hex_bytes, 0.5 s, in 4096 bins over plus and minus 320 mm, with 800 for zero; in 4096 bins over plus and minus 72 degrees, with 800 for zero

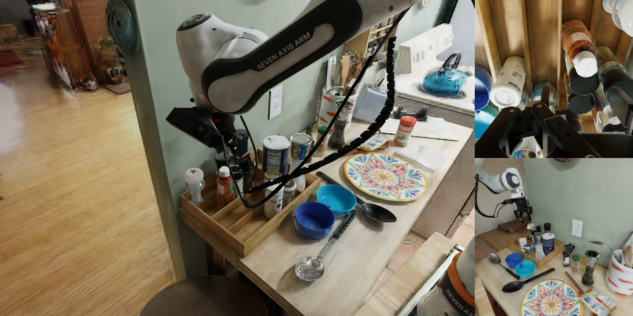R -26 429 616, 15 97 16, -70 -1 72, 65. Camera 634, -1 58 82, 100 1 0

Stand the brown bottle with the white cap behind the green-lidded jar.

80B81381A8177FB83D423
